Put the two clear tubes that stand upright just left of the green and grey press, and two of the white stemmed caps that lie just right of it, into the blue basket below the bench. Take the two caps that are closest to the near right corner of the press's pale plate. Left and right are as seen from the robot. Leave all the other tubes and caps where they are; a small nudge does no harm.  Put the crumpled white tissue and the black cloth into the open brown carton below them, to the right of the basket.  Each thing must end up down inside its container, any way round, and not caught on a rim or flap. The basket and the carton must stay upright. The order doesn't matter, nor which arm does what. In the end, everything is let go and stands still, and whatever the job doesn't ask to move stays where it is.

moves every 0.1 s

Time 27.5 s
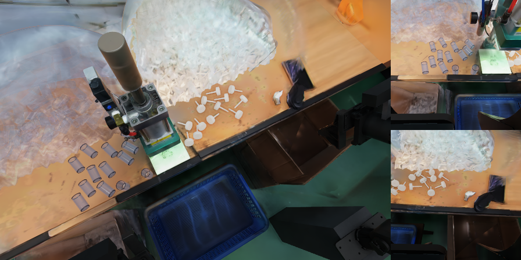C568 R593627307465568565588500547075 L460626234465568565588501547074

R496508511499506500478 L500507509502502501475
R493515522498513500478 L501514518504503501475
R489524533496519500490 L501524527506505502486
R488529539496522499509 L502533531506506502507
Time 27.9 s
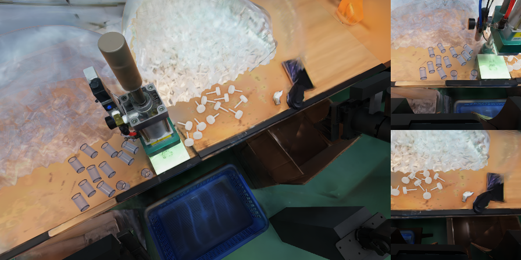C568 R590631312472570565592500539053 L460628238464563569589501545050

R493521530497518500500 L502529525504505501500
R494518530499520500500 L501528528505505501500
R493516533499522501500 L501527531507506502500
R493514529500518501500 L501524526505506501500
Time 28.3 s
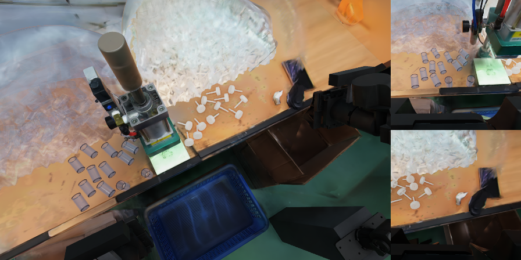C568 R587637321484572567597501523051 L460634246466558574591500542047

R493521530498519500500 L502529527505506501500
R494525530497521499500 L502530530506507502500
R494519525498517499500 L503526524505506502500
R495525525496519499500 L504530526504507501500
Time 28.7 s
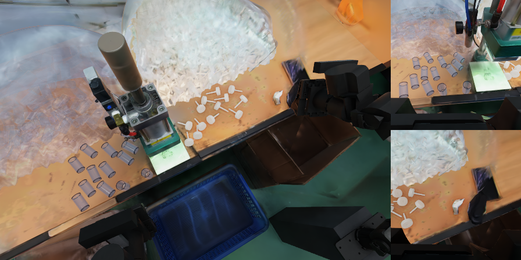C568 R584642331495573568600501506051 L460640253468553579593499538047

R496528524495521499500 L504530529505507502500
R497523521496518499500 L503525524505506502500
R498527519495518498500 L504529523504507502500
R500528514494517497500 L504527520504507502500
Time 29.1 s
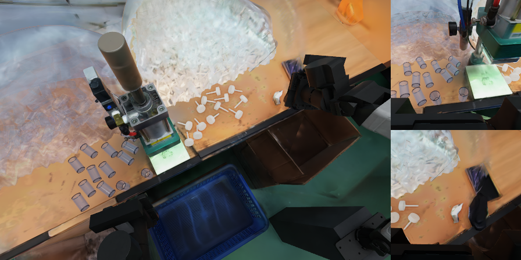C568 R581647339505574567599503490051 L460646261471547583594499534047

R499526517494517497500 L503525522504506502500
R501523510494512497500 L505523515502505501500
R504523505494511496500 L505522512501505501500
R504522502494510496500 L505521509501505501500
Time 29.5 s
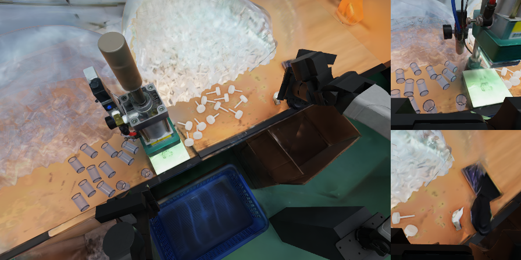C568 R579650345512575565598503479051 L460648267473542586595499530047

R503521505495510496500 L504522509501504501500
R503522504495509496500 L505525506499504500500
R504522501494508496500 L506525505498504500500
R504521500494507496500 L506524504498504500500
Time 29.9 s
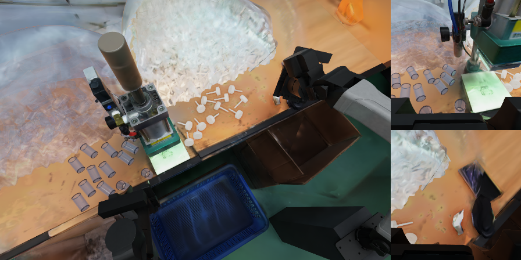C568 R578653348516576563596502472051 L459650270474539588596499529047

R504519501494507496500 L506524504498504500500
R504519501495507496500 L506525503498504500500
R505519499495506496500 L506524501497503499500
R506519496495504496500 L506523499497503499500
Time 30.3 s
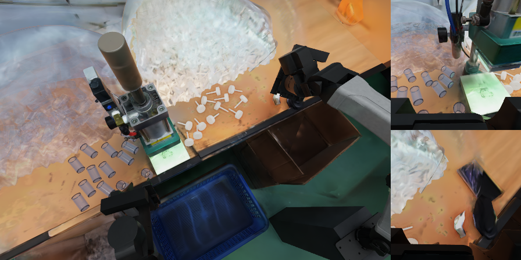C568 R578654350519576562595502468051 L460651272475537589596499527047

R506517495495503496500 L506521497496502499500
R506515495496502496500 L505520496496502499500
R505515496496502496500 L505521496495502499500
R505515496496502496500 L505522495495502499500
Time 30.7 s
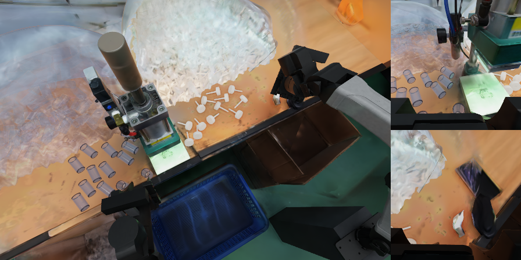C568 R578655349521577561594501467051 L460652272475537590596500527047

R504514496496501497500 L505520495495502499500
R503510497497501498500 L504514496497502499500
R502503498 L502505499
hold
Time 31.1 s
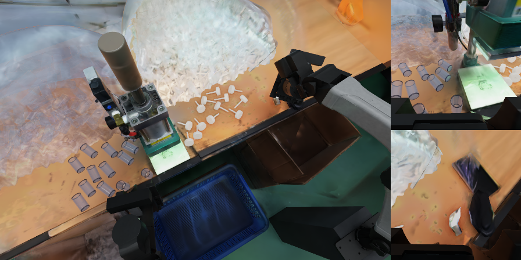C568 R579658348523578558594498466051 L461657271477541589597499525047

L499498501
L499498501
L499498501
L499498501
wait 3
R503509511 L497502511
R507519521 L495505521
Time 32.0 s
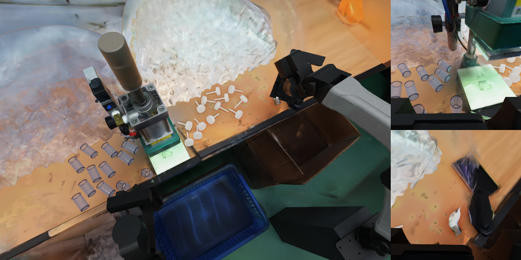C568 R579658349523578558594498465051 L461658272478541589597499525047

R507525527 L494506527
R508530529 L495503526
R506527525 L496499522
R500520520501497502500 L495497518503498501500
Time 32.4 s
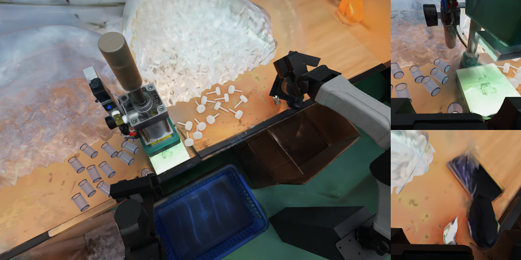C568 R584668355526579556593495463051 L460663278479542588597499523047

R496514517502496502500 L495496515503498501500
R494512513502496502500 L496498511
R495511510502497502500 L497498508
R496512507501497502500 L497499506
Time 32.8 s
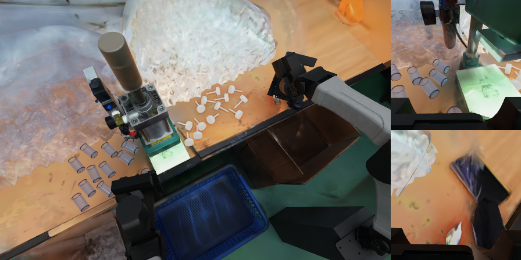C568 R583670358525578558593497464051 L460664280479542588597499523047

R497515505 L497500505
R499519502 L498501504
R500522500498498501500 L498503503
R501523499497498500500 L498504502
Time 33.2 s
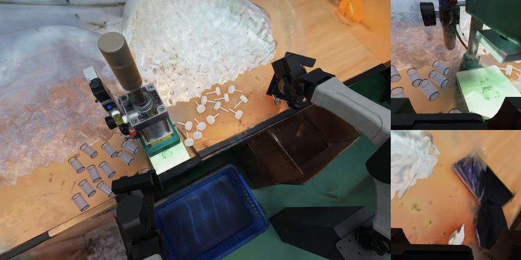C568 R582671358524577559593498464051 L459665281479540589597500523047

R500519499497498500500 L499504501
R500516500498498501500 L499503500
R501513500 L499503500
R500512500 L499503500
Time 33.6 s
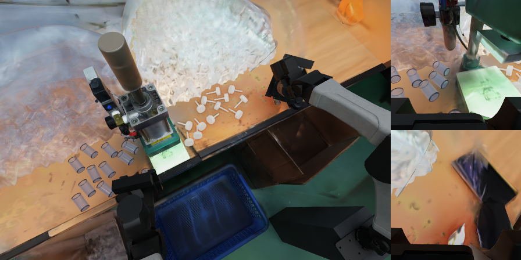C568 R582674358524577559593498465051 L459665281479539589597500523047

R501510499 L499503499
R501509500 L500503499
R501508499 L500502499
R501505500
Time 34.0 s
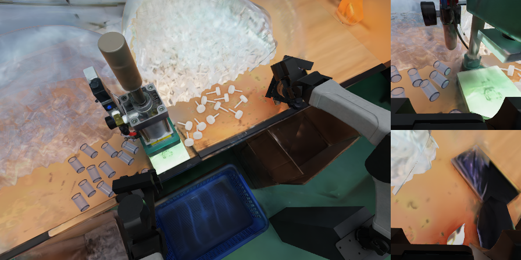C568 R582675358523578558594498465051 L459665281478540589597500524047

R499503500
R499502500
R500503499
R500503499
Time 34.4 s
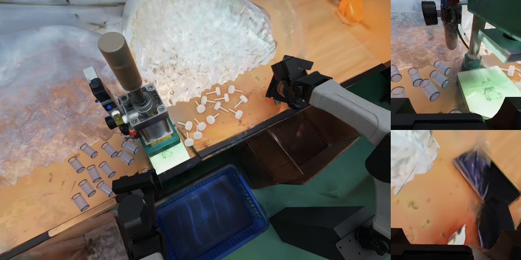C568 R582675359522578559594499466051 L459665281477540589597500525047

R500502499
hold
hold
hold
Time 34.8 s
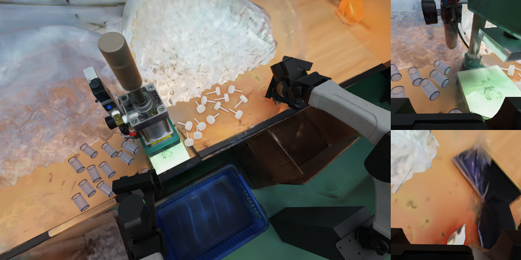C568 R582676359522578558594498466051 L459665281477540589597500525047

hold
R500499499500500499460 L500500500500500500460
R500499499500500499460 L500500500500500500460
R500499500500500499462 L500500500500500500466
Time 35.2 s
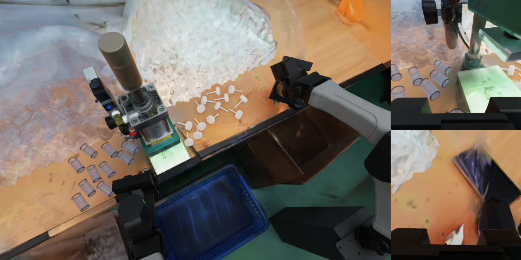C568 R582676359522578558594498466022 L459665281477540589597500525025

R500499500500500499479 L500500500499500500476
R500499500500500499480 L500500500499500500476
R501499500500500499480 L500500500500500500476
R501487500 L500489500
R501475500 L501479500
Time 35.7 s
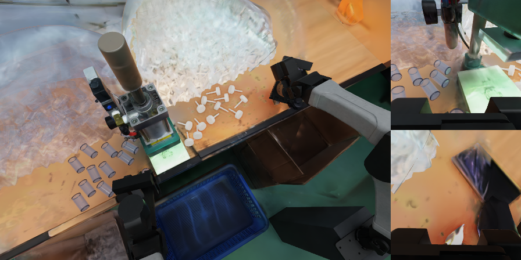C568 R582675358523579558594498466021 L459665281477540589597500525025

R505460494 L501467499
R509449488501499500490 L501454498
R519457474500496500490 L506447493
R525459466501492501490 L511444487502501501490
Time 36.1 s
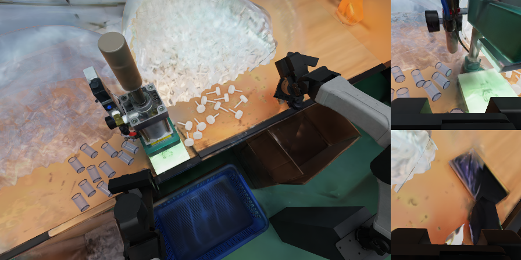C568 R585668353524580555595494468021 L460659280477542588597500525025

R528466463502489502490 L516449481
R526473470504488504490 L523465477500500500490
R523479475505487505490 L528481472498500500490
R520483475506486506490 L532496467496499499490
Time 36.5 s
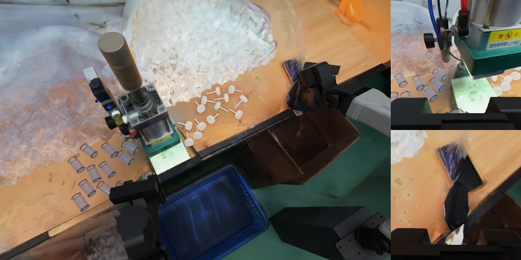C568 R597665339519582554597492478021 L467648274479540589597500523025

R510483486506489506490 L522501474496499499490
R510483487507488506490 L519499475497498499490
R511484486507487506490 L519495476
R519488475506486505490 L525494471499498500490
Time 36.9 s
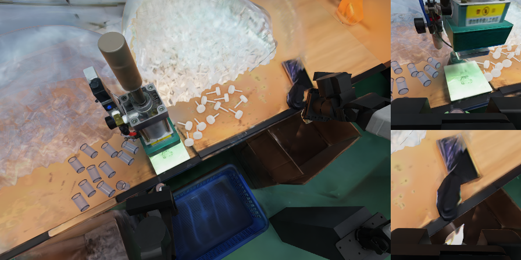C568 R603664331512582556599494488021 L475652267480545587597500523025

R514487483505490504490 L519491479
R511492487506489505490 L518496481500498500490
R510500487506488505490 L517505480
R516510477505486505490 L521514475499497500490
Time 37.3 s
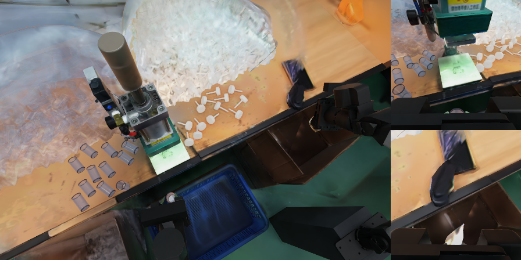C568 R609666324505583556600495498021 L483655260480549585597501523025

R516518480504487504490 L521517479500498500490
R510522489506488504490 L519515487502498500490
R505525497507488505490 L514514492504497500490
R500528503508490505490 L511516496505496500490
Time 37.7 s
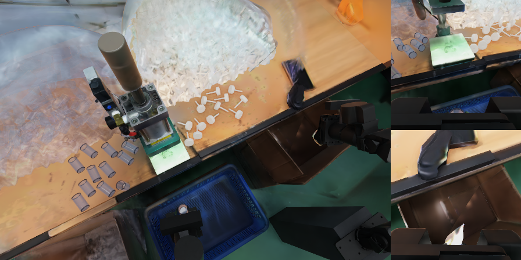C568 R615678315500585553600496507021 L491665253481553582598502522025

R498530508508491505490 L509521499505497500490
R495533513509493504490 L507526501504497500490
R495522513508495504490 L504515503505497500490
R495522512508496504490 L504512506506498500490
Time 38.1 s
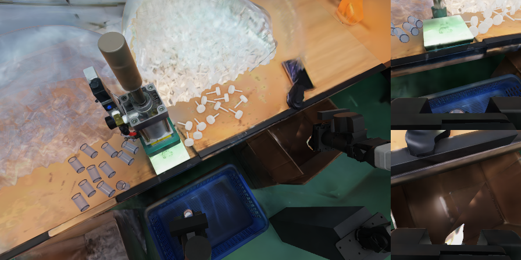C568 R616690315496585553599497513021 L494677250480556580597502523025

R496522515508496504490 L504512510507498500490
R496531515508496504490 L506521509506498499490
R497523510506497503490 L504515506505499499490
R497523510506497503490 L505514506506499499490
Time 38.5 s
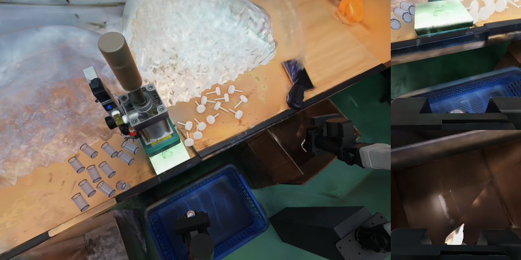C568 R616701315494585553599497516021 L495687249480558579597502523025

R496523514508497503490 L505512510508498500490
R496531516508497504490 L508520511507499500490
R497522511506498503490 L506514508506499500490
R497521511506498503490 L504513508506498499490
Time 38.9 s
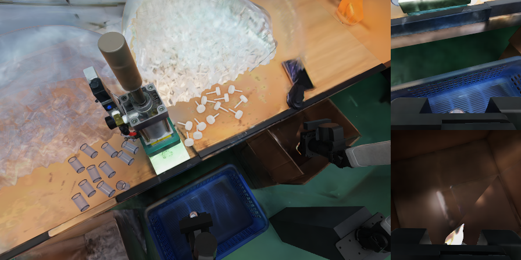C568 R616713315493585553598497517021 L498697248480559578597503523025

R495521516508498504490 L505512512508498499490
R494527517508498504490 L507518512507498499490
R495521515507499503490 L506513510506499499490
R494512520508499504490 L505506514507499499490
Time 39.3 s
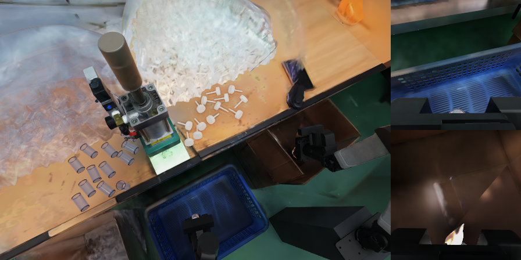C568 R616725313493586551598497518021 L499707246480561577597504523025

R492505526510499504490 L504499519509499499490
R492506526510499504490 L505501518509499499490
R494506520508499503490 L505502515507499499490
R495505515507499503490 L504500514507499499490
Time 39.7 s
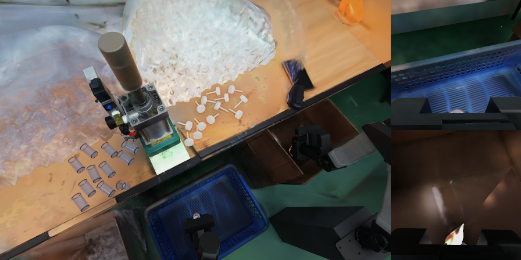C568 R615730317492584554598498519021 L501712246480559578597503523025

R495502514506499503490 L503497515507499499490
R495501515506500503490 L503496516507499499490
R494500515506500503490 L503497515506499499490
R495500514506500503490 L503498514505499500490
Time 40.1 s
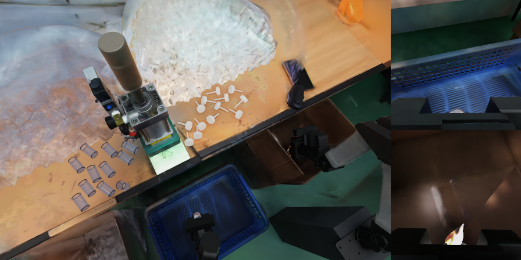C568 R615733318491583555598498519021 L501714247480558579597502523025

R495501512505500503490 L503499512505499500490
R495498511505499503490 L502496512505499500490
R495496511505500503490 L501494511505499499490
R495493511505500503490 L500492512505499499490
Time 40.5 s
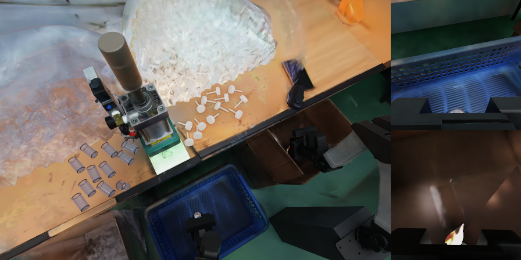C568 R615734318491583555598498519021 L502715247480558579597502524025

R495493511505500503490 L501492512505499499490
R496493510504500502490 L501492512505499500490
R496493510504500502490 L501493511504499500490
R496494508503500502490 L500493510504499500490
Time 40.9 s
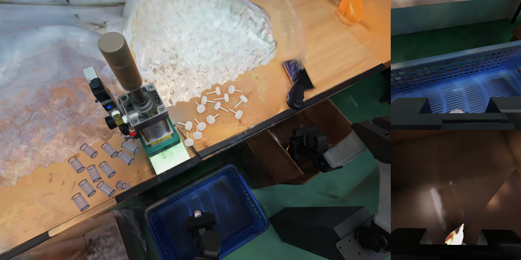C568 R615734319491582557598498519021 L502714249479556580597501524025

R496495507503500502490 L500496506
R497496505 L500497503
R498497503
R499497502
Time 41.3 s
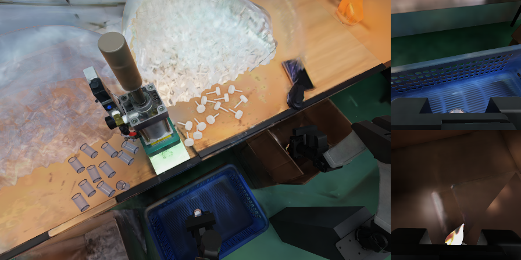C568 R614733320490581558598499519021 L502713250479555581597501525025

R499498501
hold
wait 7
R501499500500500500519 L500500499500500500520
R501499500500500500519 L500500500500500500520
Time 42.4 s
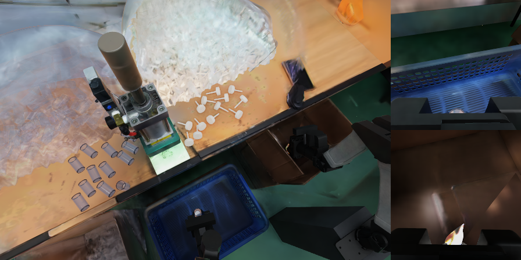C568 R614733321489580559598499519031 L502713250479555581597501525034

R501500499499500500518 L500500500500500500519
hold
R501501498
R501501498
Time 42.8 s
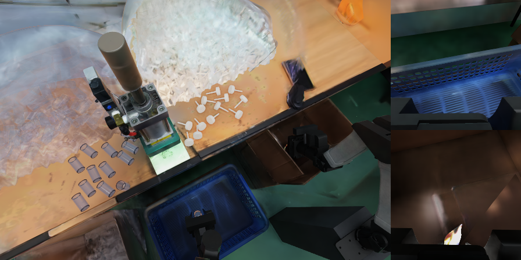C568 R614733321489580559598499519039 L502713250479555581597501525044

R501501498
R501501498
R503481495 L500481498
R505462491 L500462496
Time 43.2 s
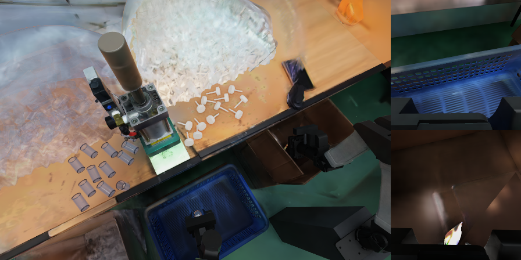C568 R614730320489581558598499519039 L502711250479555581597501525044

R507443488 L501443499499501501500
R508436487 L503436503498502502500
R509439483498499499535 L505446506493504504500
R510444477495499498535 L507459506487505507500
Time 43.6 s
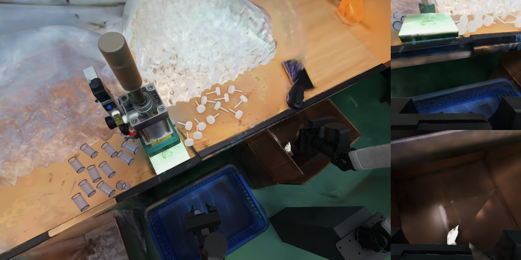C568 R615705321488576564598501518063 L504685257480547586597498523044

R508450479491500497522 L508467508483505509500
R506452481488502497500 L508469507482506510500
R504453489485504497500 L505470512483506511500
R502450497485506497500 L502471518483507512500
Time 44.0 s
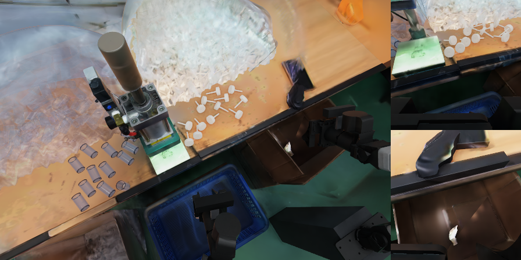C568 R615684322488577563599501517074 L508668267482551584598504518044

R501456499485507497500 L498480521484507512500
R502465496485508497500 L497489523485507511500
R503473492485508496500 L495503521485506510500
R505489488486507496500 L496518508484506508500
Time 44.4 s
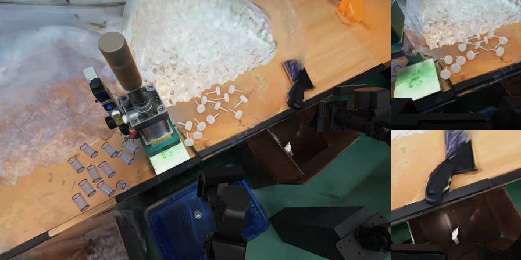C568 R614667327492581558599503510074 L510657279482553583598513513044

R501488496488506496500 L494519511486505507500
R498486504488507496500 L492515519488505507500
R495479514489508497500 L492509533490506507500
R491482525490508497500 L491508538491507506500
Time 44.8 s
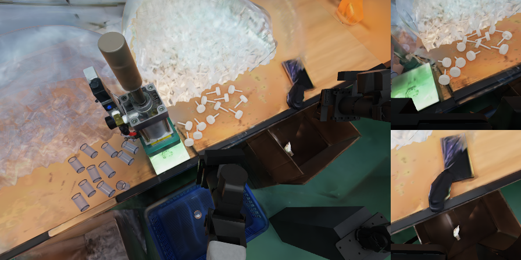C568 R613657331495584554600503504074 L508658288482558580598519509044

R490491526489509497500 L490511537491507506500
R490501524488508496500 L490515533491506506500
R494510513488507496500 L492518520491505505500
R495515509489506496500 L493520514491505505500
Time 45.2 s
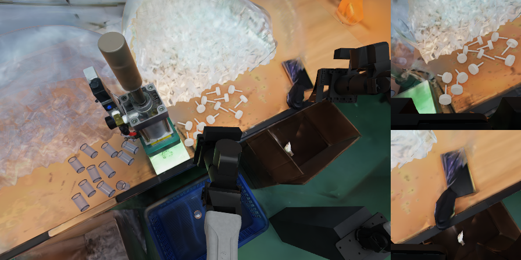C568 R609652341498587550600503498074 L506657300482558579597522505044

R496516508490505496500 L494519512491505504500
R495516513492504496500 L493517515493505504500
R494516513494504497500 L493516513493504503500
R495515510494503497500 L493516509493504503500
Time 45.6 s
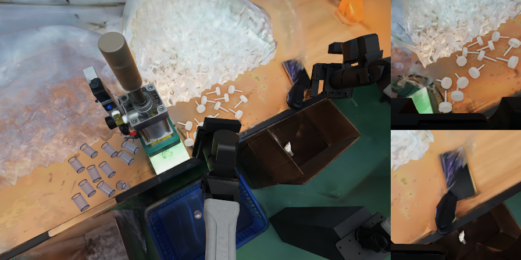C568 R607653345501589545600502495074 L506658305483560578597525502044

R496515508495503497500 L494516507493503503500
R497514508496502497500 L494516506494503502500
R497515508496502497500 L495517505494503502500
R497515509496502497500 L494517506494503502500
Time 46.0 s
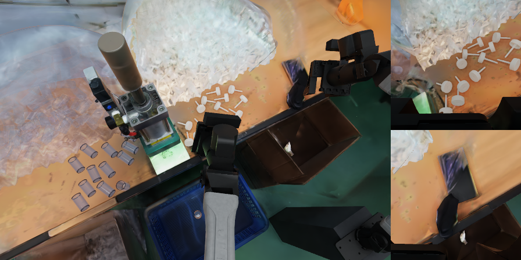C568 R606653348501590544600502493074 L505658308483561578597526501044

R496515510496502497500 L494517506494503502500
R497515506496502497500 L494517503494502502500
R498515503496501497500 L495516500495502502500
R499515500497501497500 L495516498495502501500
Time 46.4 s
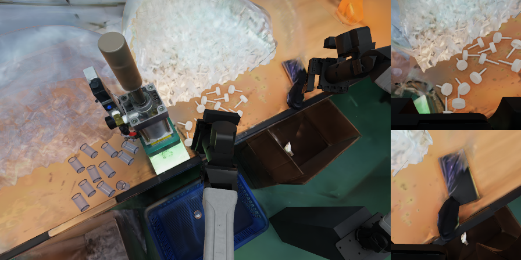C568 R605653349502590543600502492074 L505658310483561577596527500044

R499515501497501497500 L495515498495502501500
R499515502498501497500 L496516498495502501500
R499515502498501497500 L495515498495502501500
R499513502498500498500 L496514498496501501500
